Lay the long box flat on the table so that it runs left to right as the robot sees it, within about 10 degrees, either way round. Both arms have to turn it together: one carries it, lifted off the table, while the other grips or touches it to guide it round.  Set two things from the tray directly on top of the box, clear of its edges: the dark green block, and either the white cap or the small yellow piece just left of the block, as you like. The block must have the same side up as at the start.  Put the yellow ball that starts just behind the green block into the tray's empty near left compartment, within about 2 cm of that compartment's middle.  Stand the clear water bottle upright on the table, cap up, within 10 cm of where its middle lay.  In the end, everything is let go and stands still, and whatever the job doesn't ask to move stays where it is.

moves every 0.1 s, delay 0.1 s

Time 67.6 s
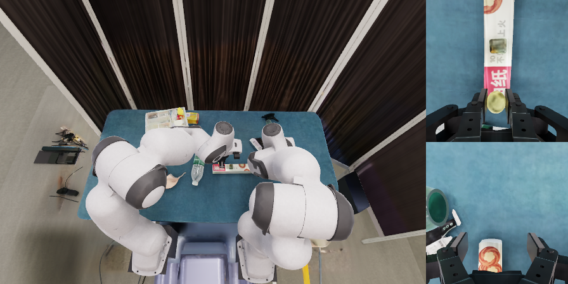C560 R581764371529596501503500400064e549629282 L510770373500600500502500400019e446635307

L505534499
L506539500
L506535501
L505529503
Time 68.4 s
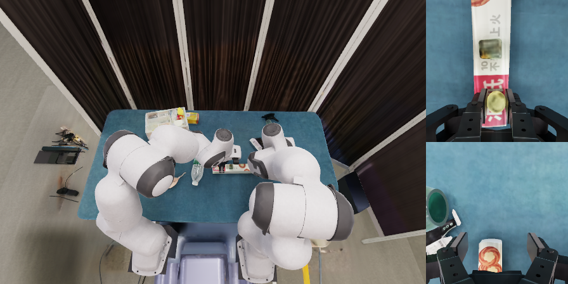C560 R581764371529596501503500400064e549629282 L510782371499600499501499400019e450639314

L505504506
L504504506
L504504505501500500514
L504504504500500500512
L504503502500500500512
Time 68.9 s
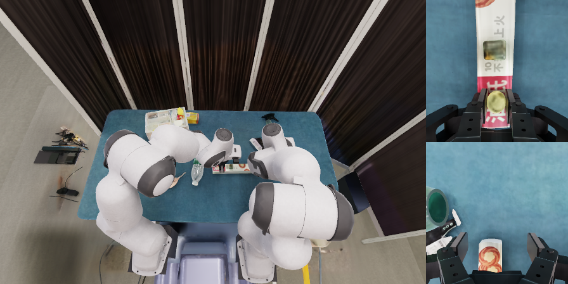C560 R581764371529596501503500400064e549629282 L511782372500600500501500400019e450639315

L502502501500500500505
hold
hold
hold
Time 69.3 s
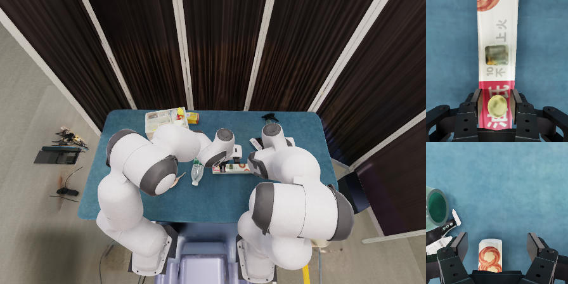C560 R581764371529596501503500400064e549629282 L512783372500600500501500400031e451640316

hold
hold
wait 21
R495500500500495500521 L501489500
R491500499500491500521 L501478500
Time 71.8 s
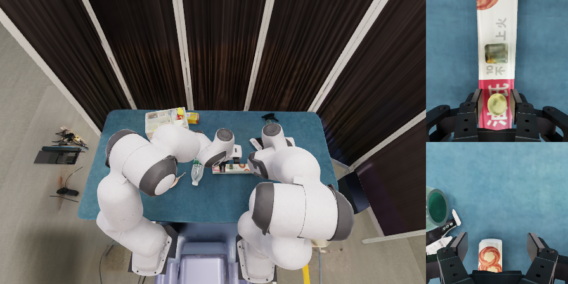C560 R581764371529596501503500400066e549629282 L511783372500600500501500400031e451639315

R476500498500483501517 L498468500
R462499495500478501509 L494461497
R443498491500472501500 L477461495
R429497487501469501500 L462464493497501500500
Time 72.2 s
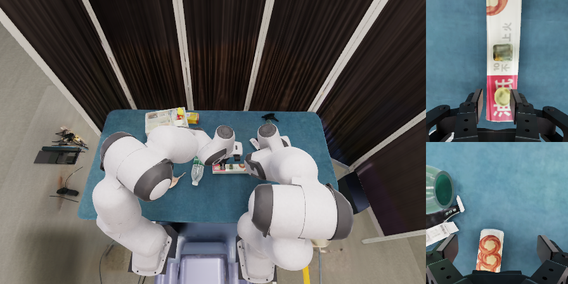C560 R574765372528596504517499401085e548629281 L511775374500600503502503400031e448637311

R417495485502467501500 L442470492496501500500
R412494483502466501500 L428474491496502500500
R410494483502466501500 L418477490497502500500
R411495484502467501500 L415478489497502499500
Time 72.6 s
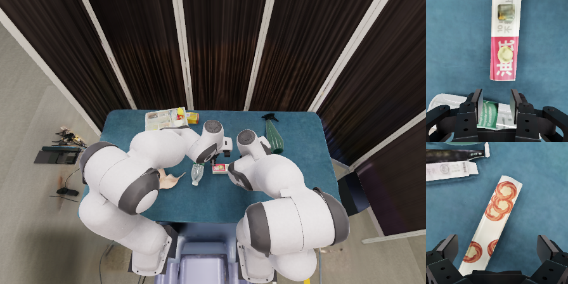C560 R549765369525596512547499412085e545629275 L496767375499600502503502400031e441632300

R412496485501467501500 L414480488498502499500
R413498486501468501500 L415480487498502499500
R412500489500468501500 L417481486498502498500
R410501492500468502500 L419482486497502498500
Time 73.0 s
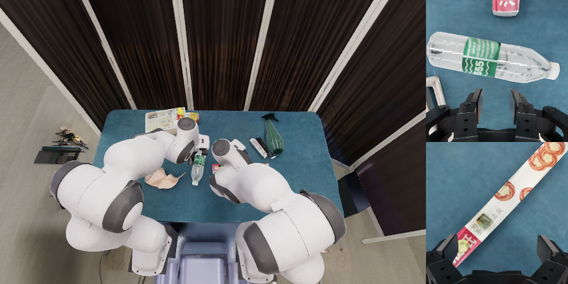C560 R522764365520596520573499431085e543629271 L470763374498600502503502400031e433629288

R408504495499467502500 L422483487497503498500
R408509497498467502500 L424484488498503498500
R417514499497468502500 L434486489498503498500
R426519502496469502500 L443487490499504499500
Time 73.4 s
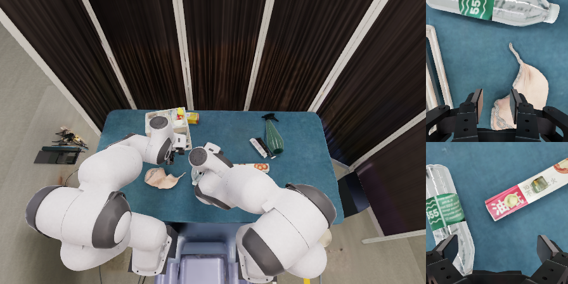C560 R495763362513596527590500457085e541630274 L445759372499600501504501400031e427629277

R447522504496474502500 L462490491498504499500
R463523506496479501500 L476492493498504500500
R479518505497486501500 L489495494498504500500
R488512505498491502500 L496496496498504500500
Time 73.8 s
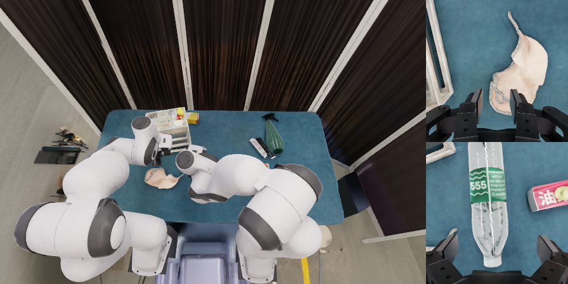C560 R480767361507596527598499480085e539631286 L433757370500600502504502400031e425630271

R494507504499495502500 L498497497498504499500
R497503504499496502500 L498498497498503499500
R498502504500497501500 L498498497498503499500
R498501503500497501500 L498498497498503499500
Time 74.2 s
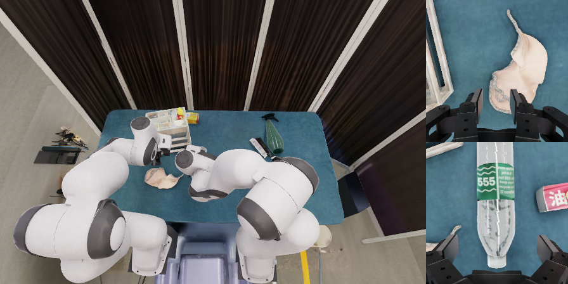C560 R478769362505596526599499484085e539631291 L433756370499600502504502400031e425630270

R498501503 L499497498498503499500
R499502501 L499497499
L500497501
L501498502
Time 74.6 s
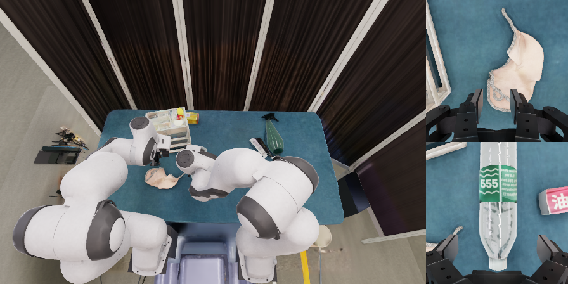C560 R478770363504596526599500486085e539631291 L432756369500600500501500400031e424630269

L502499502
L502500502
L502500502
L502500502
L501501501
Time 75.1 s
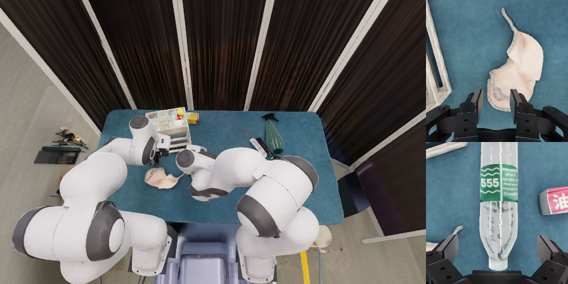C560 R478770363504597526599500486085e539632292 L432756369500600500500500400031e424630269

hold
L501502501
L501502501
hold
hold
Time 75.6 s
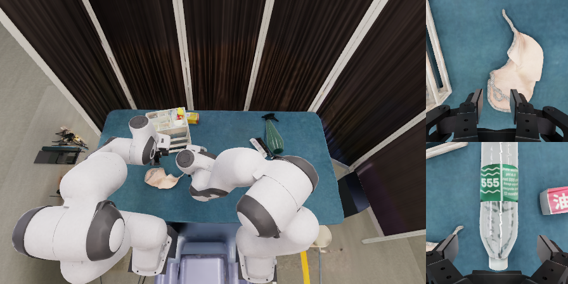C560 R478770363504597526599500486085e539632292 L432755369501600500501500400031e424630269

hold
hold
hold
hold
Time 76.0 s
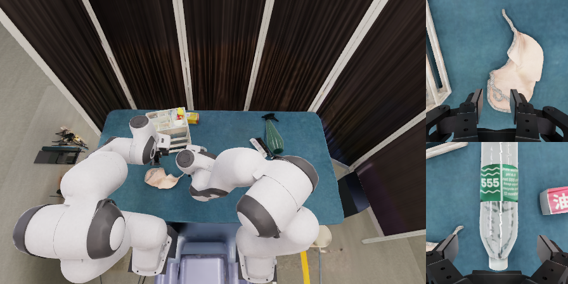C560 R478770363504597526599500486085e539632292 L432756369500600500501500400031e424630270

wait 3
R502513504
R503527509
R502540511
R500549512497502502500
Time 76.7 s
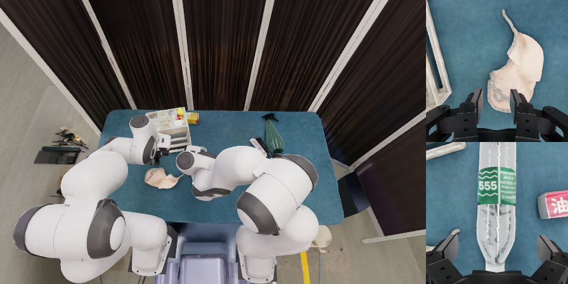C560 R479771363505596528599499487085e539632293 L432756369500600500501500400031e424630270

R497549512496502503500
R494545510496502503500
R492537508497502502500
R491530506498501502500
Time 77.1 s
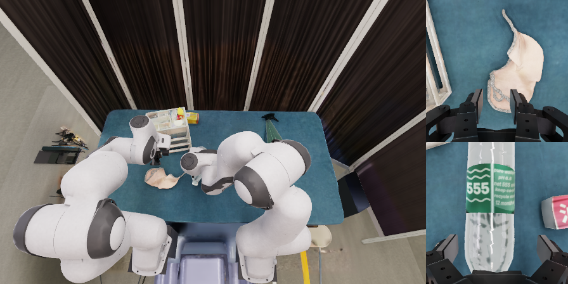C560 R481782367505596528599499487085e539637308 L432756369500600500501500400031e424630270

R491520504
R493512503
R494507502
R495504501
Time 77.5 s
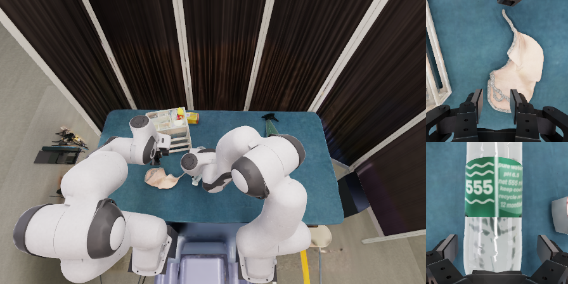C560 R480789368504596526599499487085e538641316 L432756369500600500501500400031e424630270

R496504500
R497504500
R497504500500501501460
R498503500500501501460
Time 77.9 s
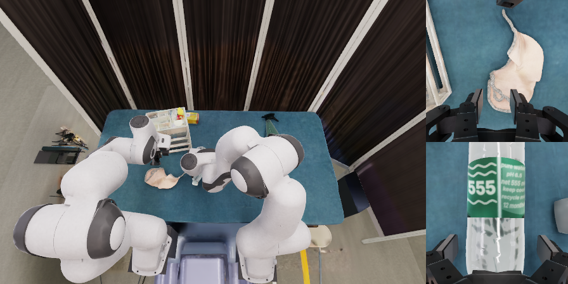C560 R480789368504596526599499487085e538641316 L432756369500600500501500400031e424630270

R499502500500501500460
R500501500500500500460
R500500500500500500460
R500500500500500500460
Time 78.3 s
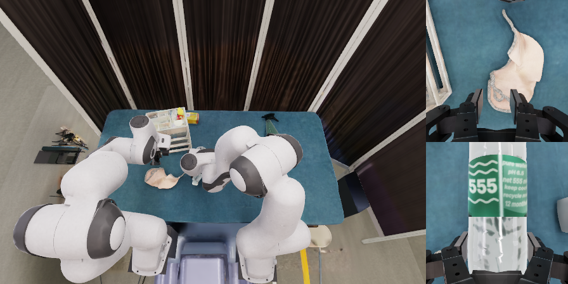C560 R479790368504596526599500486058e537642317 L432756369500600500501500400031e424630270

R501500500499500500460
R501500500499500500460
hold
hold
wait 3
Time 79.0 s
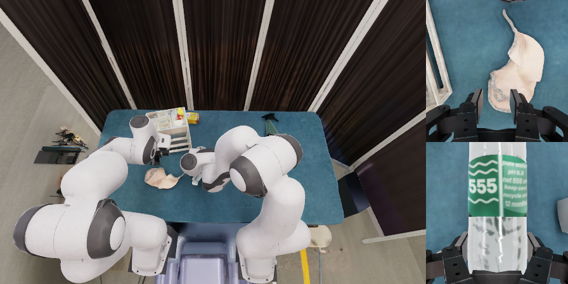C560 R479790368504596526599500486057e537642317 L432756370500600500501500400031e424630270

hold
hold
hold
hold
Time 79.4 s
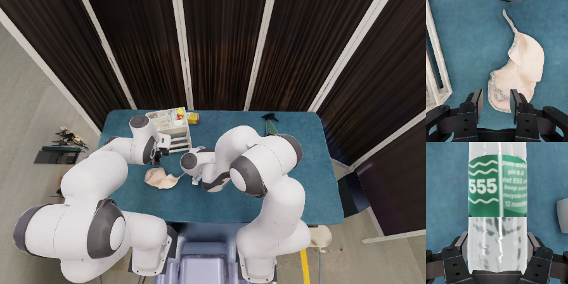C560 R479790368504597526599500485057e537642317 L432756370500600500501500400031e424630270

hold
hold
hold
R499484498499500500490
R499468498497501500490
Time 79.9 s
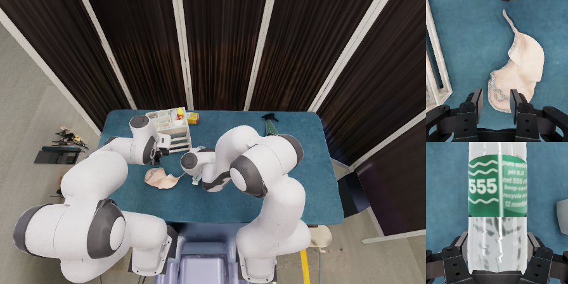C560 R479790369503597525599500486057e538641317 L432756370500600500501500400031e424630270

R500460499492503501490
R504461500492504500490
R509460500487505500490
R511470497489504499490
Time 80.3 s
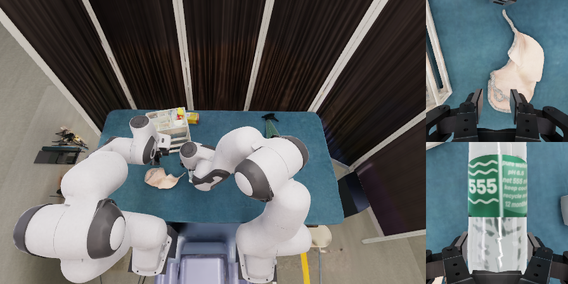C560 R476782369500599514598503481057e540639313 L432756369500600500501500400031e424630270

R509469497483506501490
R506466499479507502490
R503462501474509504490
R500459505472509506490
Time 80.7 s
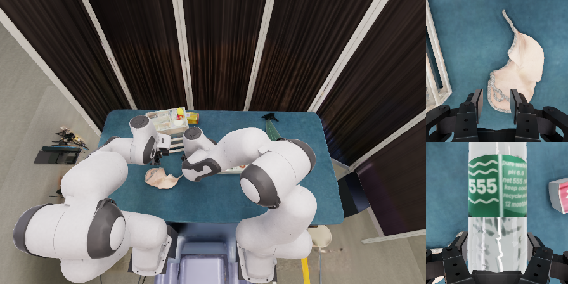C560 R478775368496600494596502474057e543636309 L432756369500600500501500400031e424630270

R499461505471510508490
R497464505470510510490
R496470504469510512490
R495474505468511514490
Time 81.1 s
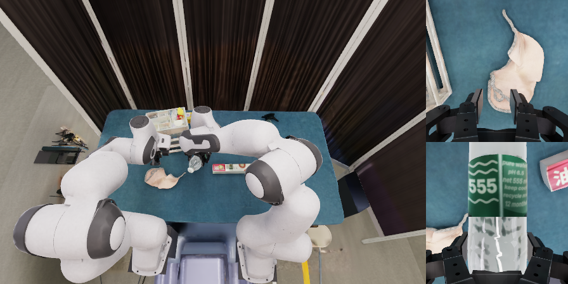C560 R479764369486594468593501462057e548637312 L432756369500600500501500400031e424630270

R495478506468511515490
R495480507468511516490
R497482507468510516490
R498484507468510517490
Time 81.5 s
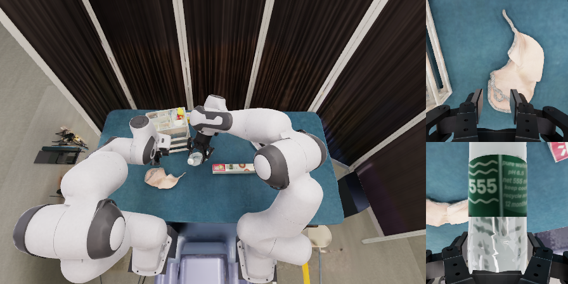C560 R478758371470579447588502452057e554642321 L432756369500600500501500400031e424630270

R499487508469510518490
R500489508470510519490
R500493507472509518490
R501495506474507517490
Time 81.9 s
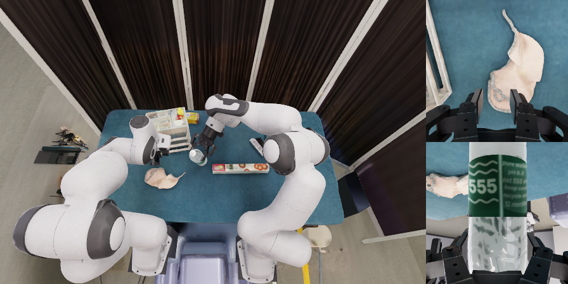C560 R479754373447550432580502440057e564653333 L432756369500600500501500400031e424630270

R500501504480504513490
R499505502485502509490
R498509500491500505490
R498509498494498502490
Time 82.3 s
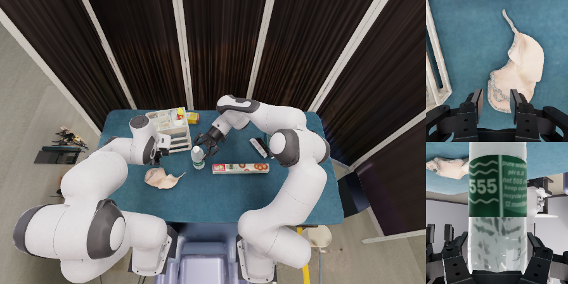C560 R480756375436529429574502433057e571664340 L432756369500600500501500400031e424630270

R499508497496497500490
R500508497498497498490
R500509497498496498490
R500510497499496497490
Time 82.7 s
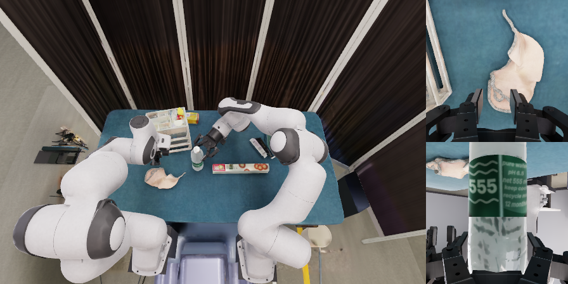C560 R479759376434525429574502432057e573668343 L432756369500600500501500400031e424630270

R500509497499496497490
R501507497499496497490
R501505497500496497490
R501503497500496496490
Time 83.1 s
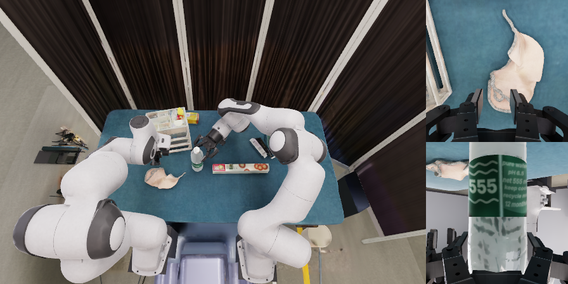C560 R479760376434524429574503432057e573669344 L432756369500600500501500400031e424630270

R502503497500496496490
R502503496500496496490
R502502496500496496527
R502502496499497497527
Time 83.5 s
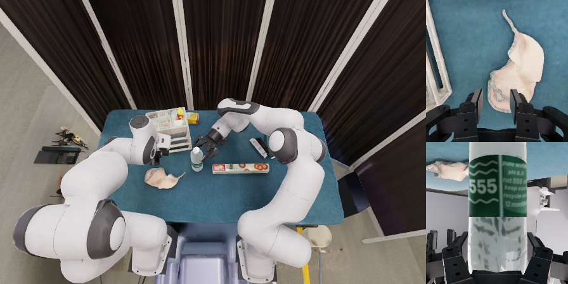C560 R478761376435525428574503433057e572669344 L432756369500600500501500400031e424630270

R503501497499498497527
R503500498499499497521
R503499499499500498512
R502498500
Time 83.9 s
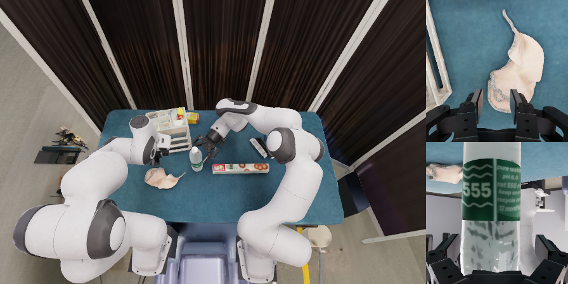C560 R479761375437526427576501435083e571670344 L432756369500600500501500400031e424630270

R501498500
R501498500
R500498499
hold
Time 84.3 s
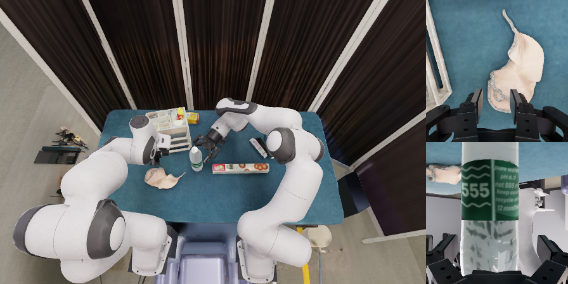C560 R479761375437526426576500435085e571669344 L432756369500600500501500400031e424630270

hold
hold
hold
hold
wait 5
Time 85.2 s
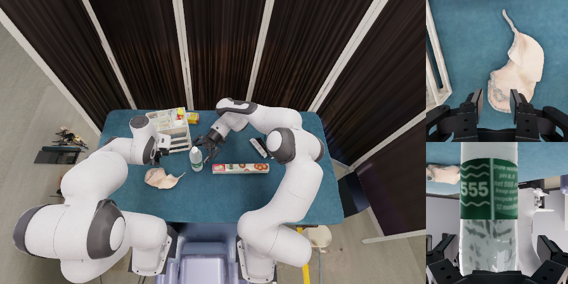C560 R479761375438526426576500435085e570669344 L432756369500600500501500400031e424630270

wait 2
R509496511
R517492521
R528487534
R536485544
R537487546
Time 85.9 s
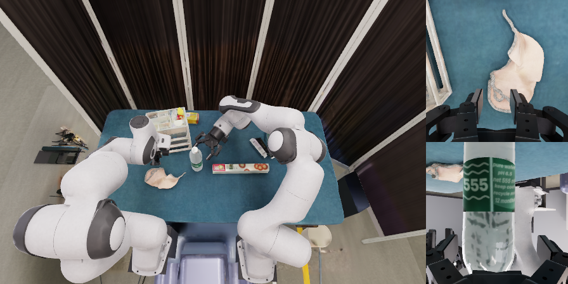C560 R483758379436526427575500434085e572669344 L432756369500600500501500400031e424630270

R534491543
R521498530
R510504518
R502508510
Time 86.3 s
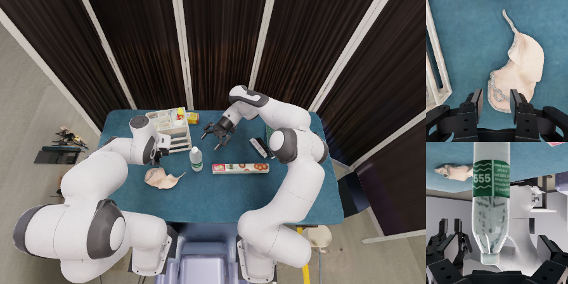C560 R493753390436527428574501433085e573670344 L432756369500600500501500400031e424630270

R500510506498498500500
R499509505
R499508505
R499507506
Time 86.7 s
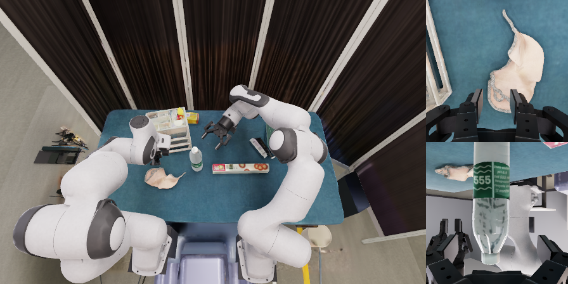C560 R493754390436526428575500434085e574672345 L432756369500600500501500400031e424630270

R500504505
R500502504
R501500502
R501499501
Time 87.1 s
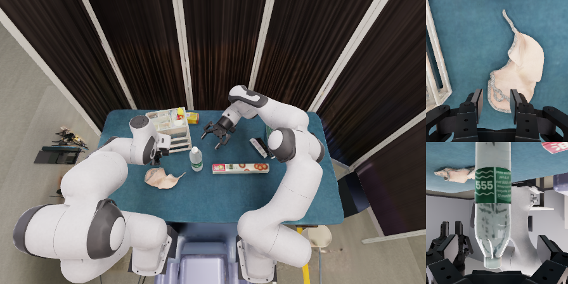C560 R493755391437526427576499435085e573675346 L432756369500600500501500400031e424630270

R501498499
R501498499
R500499498
R500499498
hold
R500499498
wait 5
R500500498
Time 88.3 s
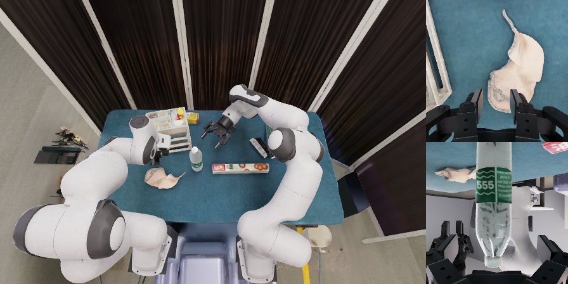C560 R493755392437526427576500435085e573675347 L432756369500600500501500400031e424630270

hold
hold
hold
hold
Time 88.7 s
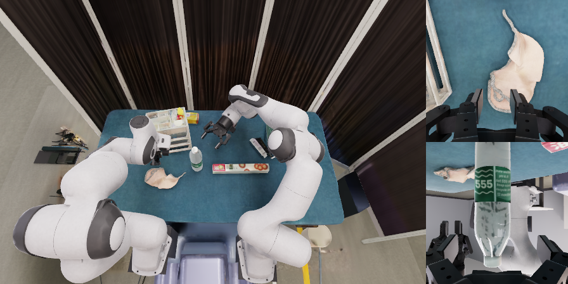C560 R493755391437526427576499435085e573675346 L432756369500600500501500400031e424630270

hold
hold
hold
hold
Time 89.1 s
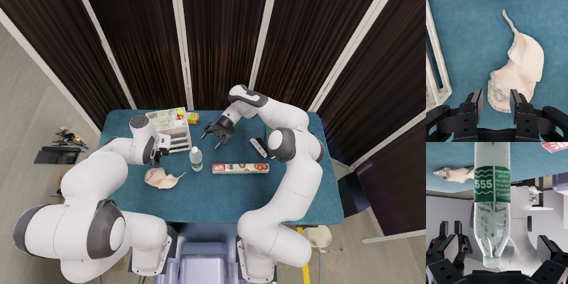C560 R493755391437526426576499435085e573675346 L432756369500600500501500400031e424630270

hold
hold
hold
hold
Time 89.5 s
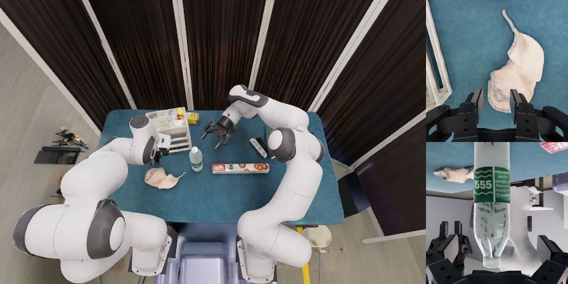C560 R493755391437526427576499435085e573675346 L432756369500600500501500400031e424630270

hold
hold
hold
hold
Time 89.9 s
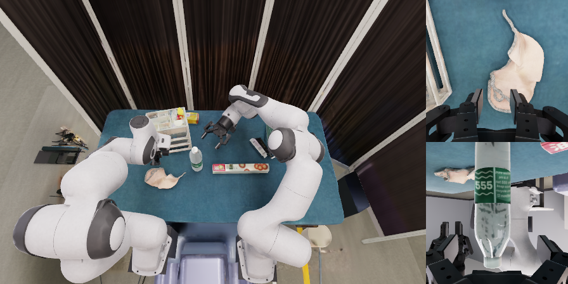C560 R493755391437526427576499435085e573675346 L432756369500600500501500400031e424630270

done
